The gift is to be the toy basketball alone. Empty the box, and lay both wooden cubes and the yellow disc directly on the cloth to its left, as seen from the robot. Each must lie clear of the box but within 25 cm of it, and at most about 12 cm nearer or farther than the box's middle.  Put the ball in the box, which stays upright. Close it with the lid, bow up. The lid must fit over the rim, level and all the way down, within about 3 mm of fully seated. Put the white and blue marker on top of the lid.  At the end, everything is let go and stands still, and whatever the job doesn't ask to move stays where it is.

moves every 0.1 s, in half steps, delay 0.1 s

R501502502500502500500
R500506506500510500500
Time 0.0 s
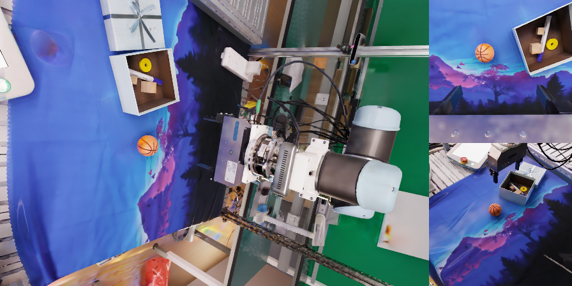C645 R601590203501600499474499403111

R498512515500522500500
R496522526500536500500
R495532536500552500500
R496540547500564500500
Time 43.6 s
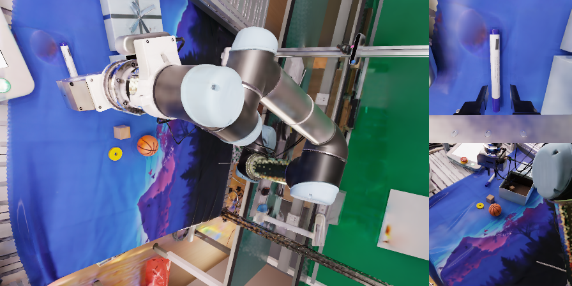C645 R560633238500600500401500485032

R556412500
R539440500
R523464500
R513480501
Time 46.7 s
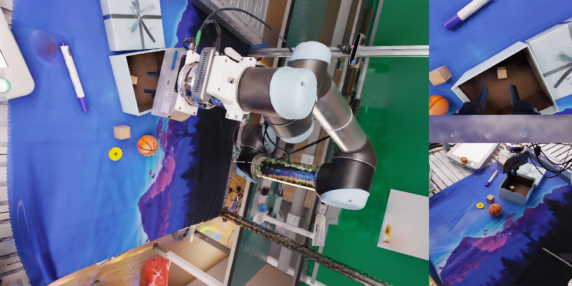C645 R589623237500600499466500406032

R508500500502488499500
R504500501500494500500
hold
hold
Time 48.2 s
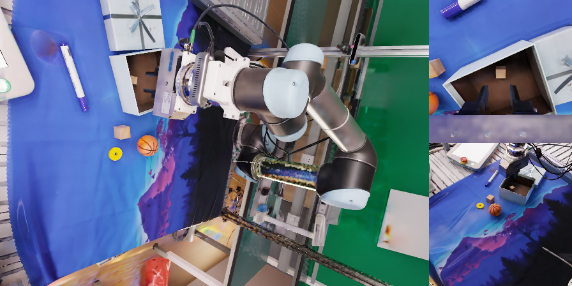C645 R590628237500600500471500404032

R500554500
R500554500
R500552500
R500552500
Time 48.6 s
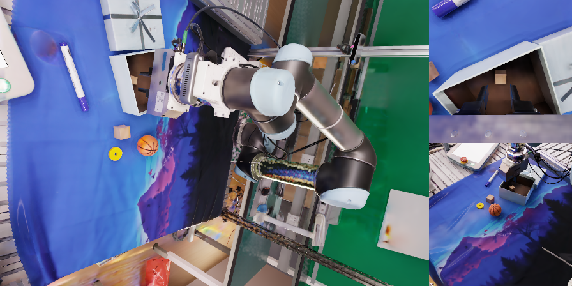C645 R590633237500600500472500404032

R500552500
R498554501
R498548501
R500536500
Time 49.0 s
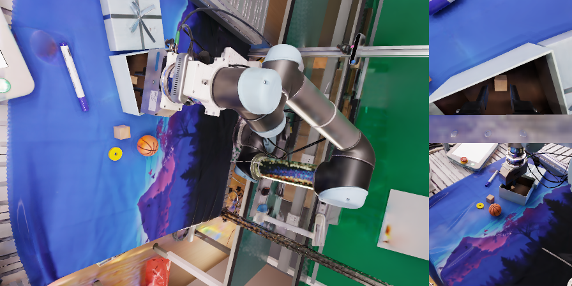C645 R590639237500600500472500404032

R500526500
R500516500
R500510500
R500508500500498500478
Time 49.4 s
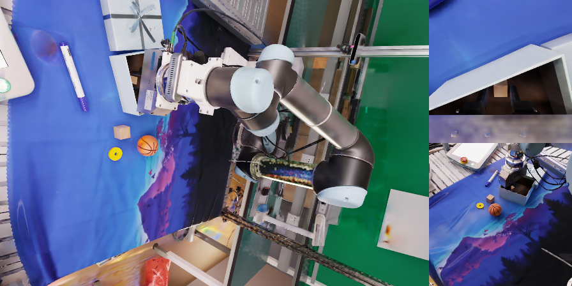C645 R590642237500600500472500404032

R500506500500498500478
R500504500500498500485
R500504500500500500493
R500504500500500500493
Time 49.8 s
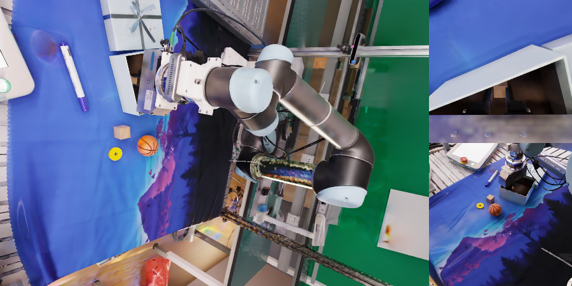C645 R590642237500600500472500404019

R500502500500500500493
R500478500
R500454500
R500414500
R498378501
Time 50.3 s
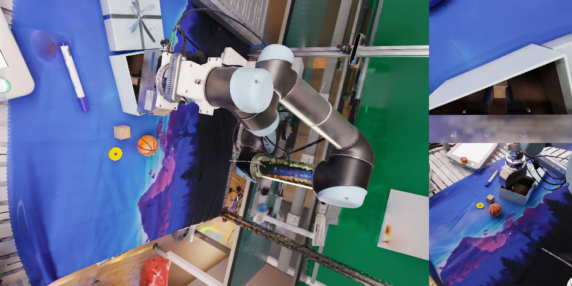C645 R590640237501600499472500404019

R491358490
R482348478
R471348460
R459350445
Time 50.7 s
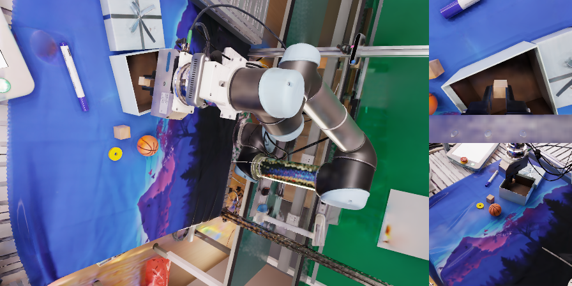C645 R589626237500600500472500404019

R458366441
R458380441
R470414456
R480442470
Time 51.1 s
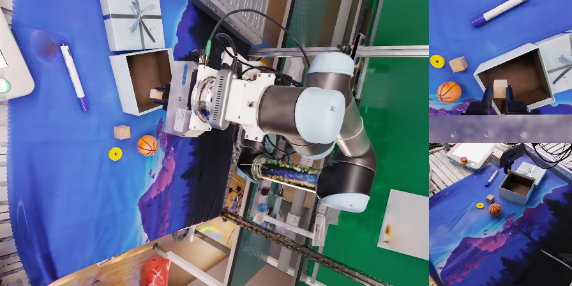C645 R584608229500600500472500404019

R489468482
R493482489
R497490495
R497494497
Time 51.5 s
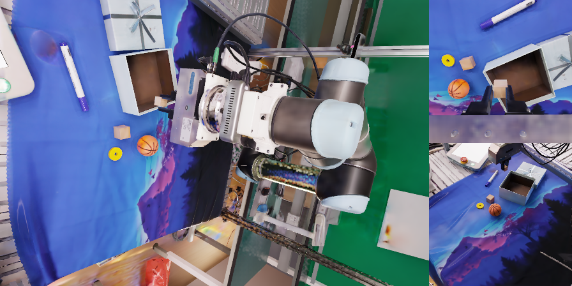C645 R583605228500600500472500404019

R498496499
hold
hold
hold
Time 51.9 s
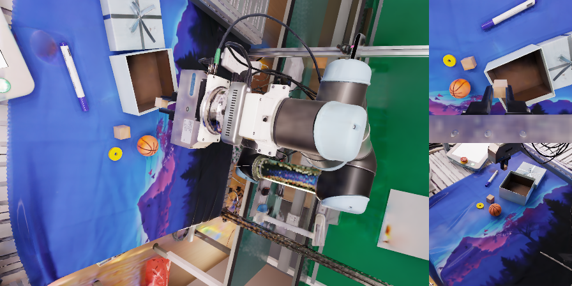C645 R583604227500600500472500404019

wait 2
R473544476
R420634413
R377724344
R390706355
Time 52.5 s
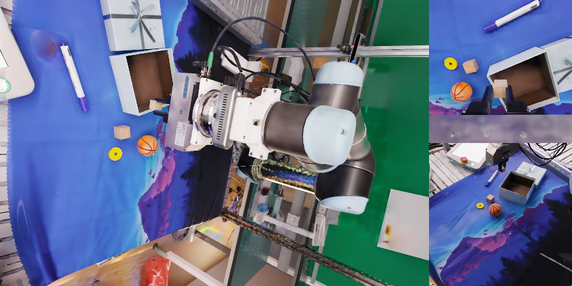C645 R579610224500600500472500404019

R420658384
R439638394
R463592429
R477560452
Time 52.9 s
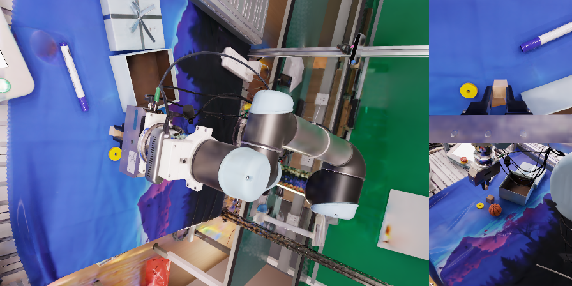C645 R567632208500600500472500404019

R491526480
R499504496
R504492507
R505486511
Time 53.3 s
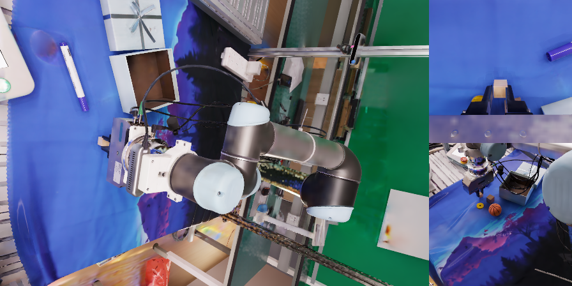C645 R564640202500600500472500404019

R505486513
R505486513
R503486510
R502490506
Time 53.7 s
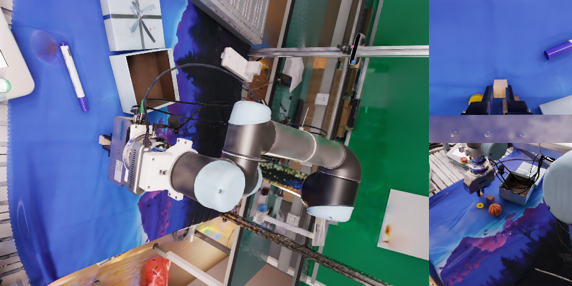C645 R565639203501600500472500404019

R501494502
hold
hold
R497504497
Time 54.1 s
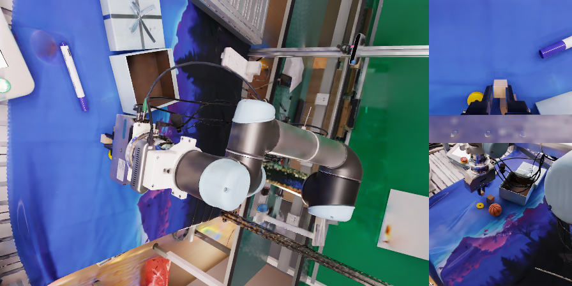C645 R565637204500600500472500404019

R497504497
R497504497
R499504496
R499504498
R500504500
hold
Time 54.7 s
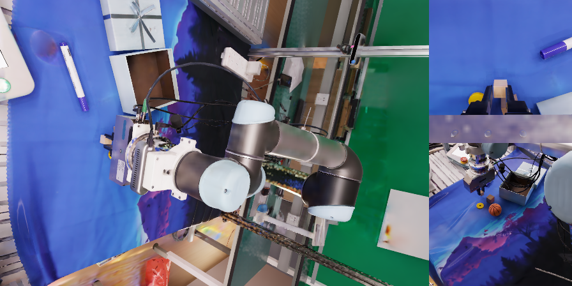C645 R565637203500600500472500404019

hold
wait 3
R500510500
R502524499
R500534500
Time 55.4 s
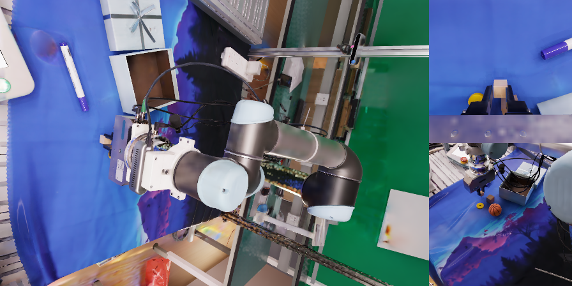C645 R565638203500600500472500404019

R502536499
R502528499
R502520499
R502512499500500500515
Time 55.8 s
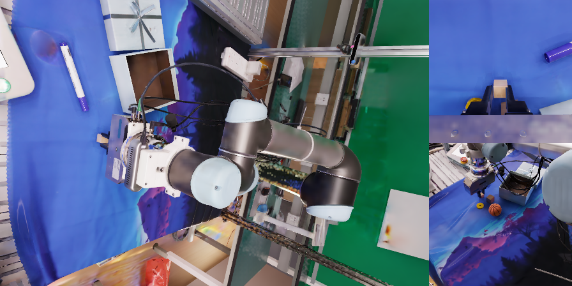C645 R565642203500600500472500404019

R502506499500500500515
R500504500500500500512
hold
hold
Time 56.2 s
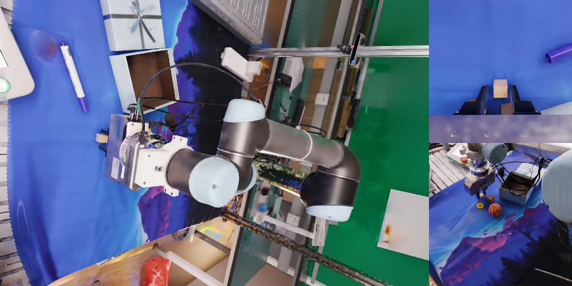C645 R565642203500600500472500404032

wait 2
R500480500
R500460500
R511430495
R519404493
R530400488
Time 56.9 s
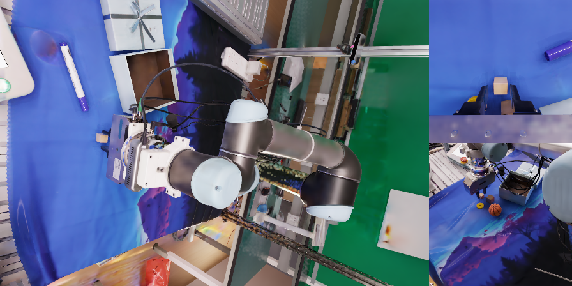C645 R566638203501600500472500404032

R536404487
R530428488501500502540
R521450493501500502540
R513470495500500500537
